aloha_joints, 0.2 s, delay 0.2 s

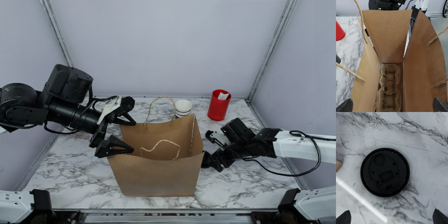R joints 42 72 38 -28 2 1, 221 -211 70, 39 29 -88, 64 -77 2, 93. L joints -54 64 73 -48 24 19, 122 104 313, 9 -82 -57, -100 -9 -2, 93. Camera -176 7 647, 77 -1 -64, 0 -100 2
[-0.949, 1.111, 1.280, -0.845, 0.423, 0.327, 0.99, 0.729, 1.254, 0.662, -0.483, 0.036, 0.019, 0.99]

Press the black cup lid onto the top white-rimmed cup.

[-0.941, 1.125, 1.282, -0.885, 0.420, 0.331, 1.00, 0.736, 1.230, 0.676, -0.398, 0.005, 0.006, 1.00]
